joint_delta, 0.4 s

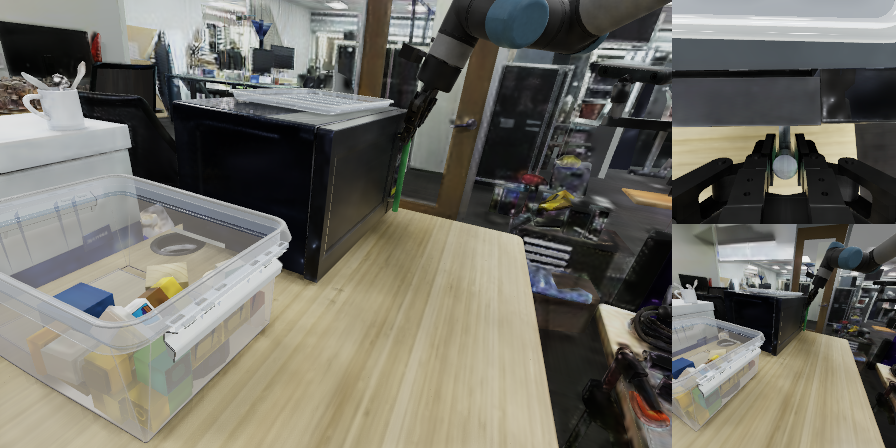R joints -229 -72 95 -125 -77 -47, 564 -355 211, 30 0 -95, -1 -100 0, 14. Camera 378 414 332, 36 -84 -41, -90 -43 10

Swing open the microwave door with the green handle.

R496482522493494514486
